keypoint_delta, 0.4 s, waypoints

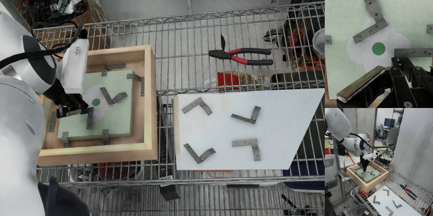R -341 786 425, 19 98 -2, 2 -3 -100, 15. Camera 866, -14 88 45, 99 16 0

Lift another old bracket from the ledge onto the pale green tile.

R497513505511497491509499521
